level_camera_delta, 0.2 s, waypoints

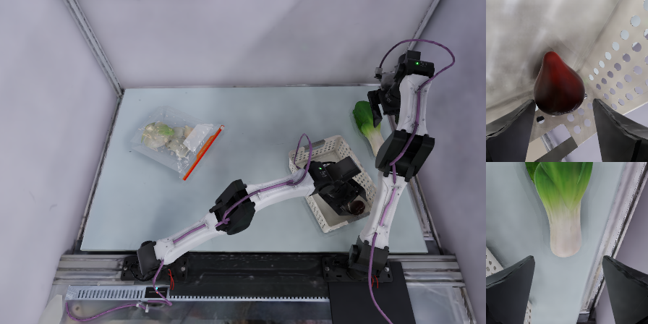R 469 827 636, 5 97 23, 99 -8 11, 69. L 341 910 364, 59 81 5, 66 -52 54, 59. Camera 958, -2 86 50, 100 3 0

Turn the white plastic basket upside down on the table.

R500500500500500500501 L497513499499500503499
